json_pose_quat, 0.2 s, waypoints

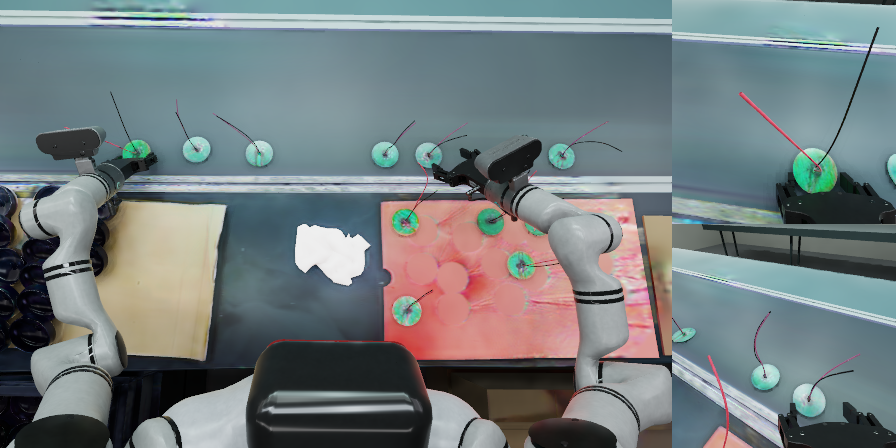R 450 -255 79, 60 34 -72, 50 -87 0, 64. L 466 409 14, 58 7 -81, 13 -99 1, 63. Camera 149 0 863, 21 -3 -98, 1 -100 3
{"right": {"position": [0.450, -0.255, 0.079], "rotation": [0.095, -0.896, -0.240, -0.361], "gripper": 0.064}, "left": {"position": [0.466, 0.409, 0.014], "rotation": [0.017, -0.950, -0.065, -0.305], "gripper": 0.063}}

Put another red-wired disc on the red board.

{"right": {"rotation": [0.094, -0.896, -0.241, -0.360]}, "left": {"position": [0.481, 0.412, 0.014], "rotation": [0.019, -0.949, -0.063, -0.307], "gripper": 0.064}}
